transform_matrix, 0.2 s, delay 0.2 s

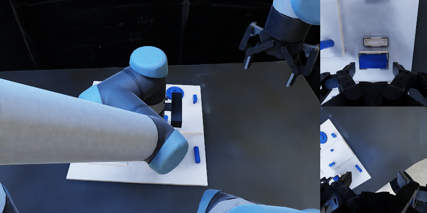R 326 -252 309, 0 -1 -100, -67 -74 1, 85. L 342 6 63, 0 0 -100, -99 16 0, 70. Camera -101 42 717, 65 -9 -75, -12 -99 2
right matrix: 0.738 -0.675 -0.004 0.326 -0.675 -0.738 -0.007 -0.252 0.002 0.008 -1.000 0.309; gripper: 0.085
left matrix: -0.160 -0.987 0.002 0.342 -0.987 0.160 0.004 0.006 -0.004 -0.001 -1.000 0.063; gripper: 0.070

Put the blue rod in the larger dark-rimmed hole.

left matrix: -0.160 -0.987 0.002 0.342 -0.987 0.160 0.003 0.004 -0.003 -0.002 -1.000 0.079; gripper: 0.032
